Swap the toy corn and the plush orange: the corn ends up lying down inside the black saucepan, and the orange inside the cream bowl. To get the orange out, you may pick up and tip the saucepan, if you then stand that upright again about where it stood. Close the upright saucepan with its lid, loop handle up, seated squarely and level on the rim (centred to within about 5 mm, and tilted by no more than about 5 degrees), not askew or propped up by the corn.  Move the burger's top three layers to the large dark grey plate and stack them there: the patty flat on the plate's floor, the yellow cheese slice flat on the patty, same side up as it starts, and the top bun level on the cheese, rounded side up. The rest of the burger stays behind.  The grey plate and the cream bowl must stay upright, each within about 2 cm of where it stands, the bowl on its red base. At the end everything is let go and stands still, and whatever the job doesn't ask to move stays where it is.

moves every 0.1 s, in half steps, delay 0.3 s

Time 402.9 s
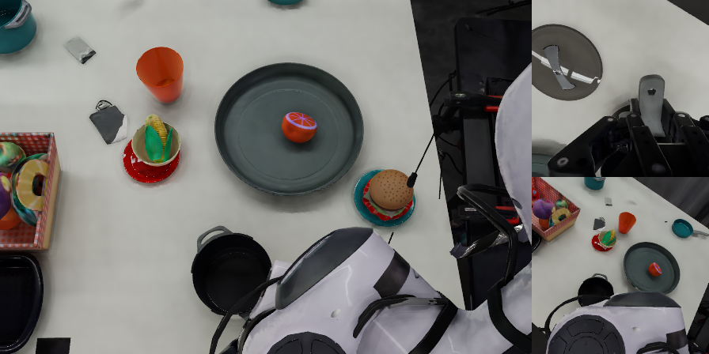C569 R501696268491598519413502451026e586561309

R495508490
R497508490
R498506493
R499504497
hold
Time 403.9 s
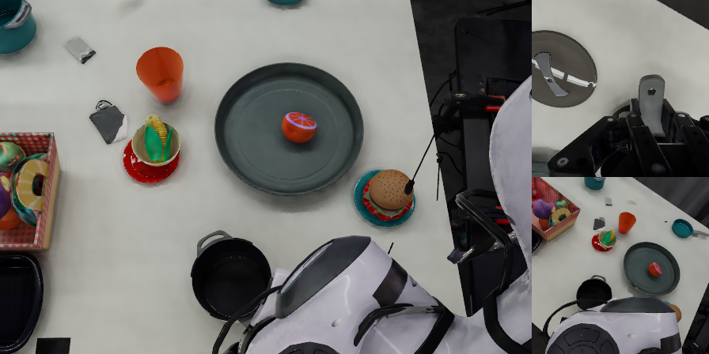C569 R500698267490598519412500452026e586562307

R502500501500500500522
R502500501500500500522
R502500501500500500522
R502500501500500500515
R502500501500500500505
hold
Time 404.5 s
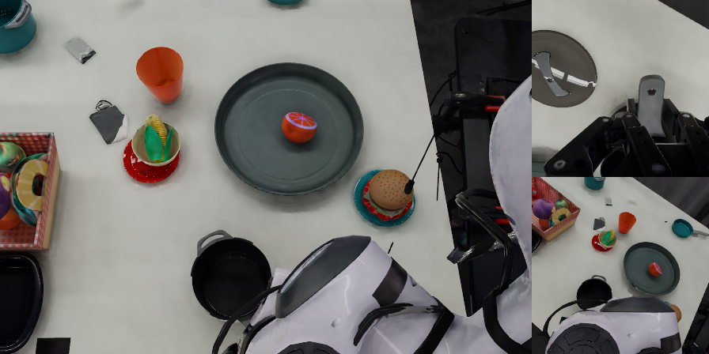C569 R500698267490598519412500452033e586562307

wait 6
R503468497
R504438495
R495416513498504499500
R488404534497506497500
R481418559496510494512
R477438577494510492512
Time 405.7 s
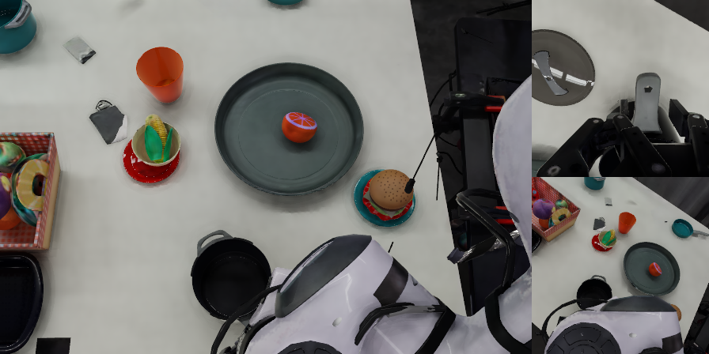C569 R499696266489598518412499452048e587561308

R474460586495510490511
R473474588495510490500
R474484586495510490500
R471486581493510491500
R468486578493510491500
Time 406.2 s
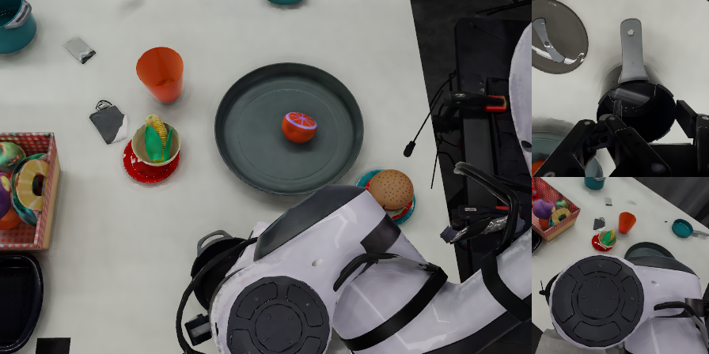C569 R493684276489598517409496459060e589557314

R465488577492508493500
R463490576492508493500
R461494575490508492500
R457498574490510492500
R454502575490510492500
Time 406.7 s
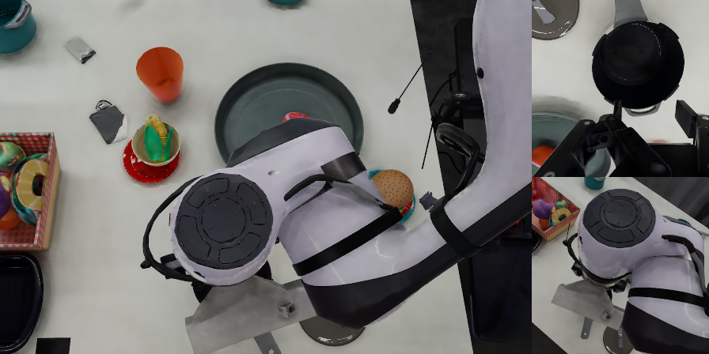C569 R486683292492599514405497468060e587557319

R453506574493510491500
R453506573493508491500
R451506572491508490500
R452506570490508492500
R451506572490510492500
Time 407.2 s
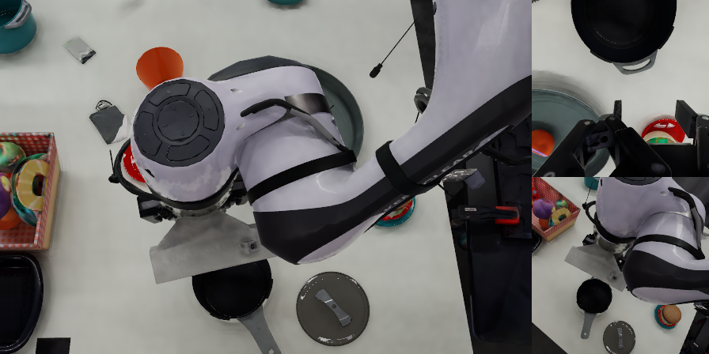C569 R478682308493599511403496477060e584558325

R451508574490510492500
R451512572490508492500
R449514571490508492500
R450520569488508492500
R448524569488508492500
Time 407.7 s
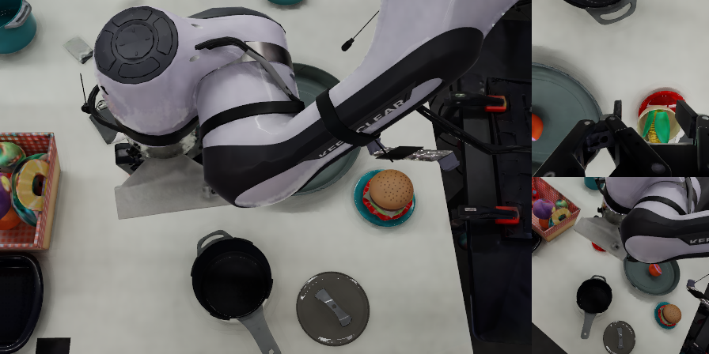C569 R470683323495600508401496485060e578562329

R449536567488508492500
R450544563490508492500
R463536540492504493500
R472544524491500495500
R479546512491498495500
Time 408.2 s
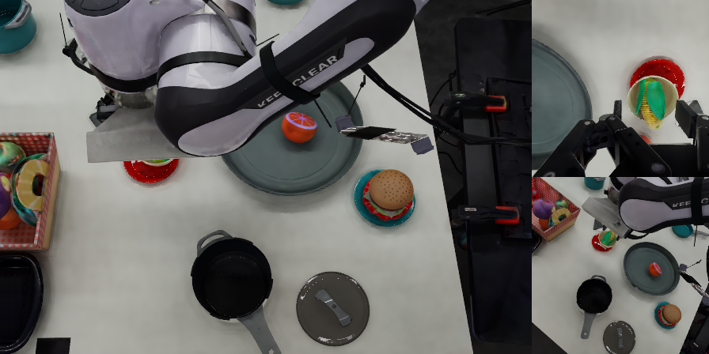C569 R462686338497600504400497494060e572569335

R483546507493498495500
R485536505493498495500
R487532502492496497500
R487528500494496498500
R490526499494496498500
